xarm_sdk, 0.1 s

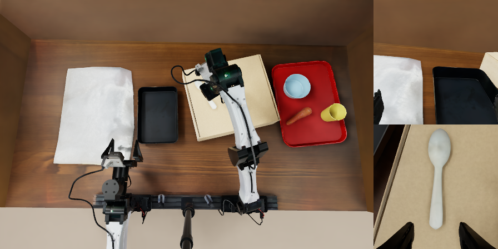R 454 -92 195, 15 11 -98, 57 -82 -1, 40. L 243 242 184, 100 -4 -8, -3 -99 12, 95. Camera 154 0 1056, 18 0 -98, 1 -100 0
right.set_servo_cartesian([454.1, -92.2, 195.2, -179.7, -10.8, 34.7])
right.set_gripper_position(363)
left.set_servo_cartesian([242.7, 242.3, 183.5, 124.4, -81.9, 53.7])
left.set_gripper_position(850)

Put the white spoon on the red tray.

right.set_servo_cartesian([459.8, -89.4, 171.8, -179.7, -10.9, 33.6])
left.set_servo_cartesian([242.7, 242.3, 183.8, 123.8, -82.0, 54.2])
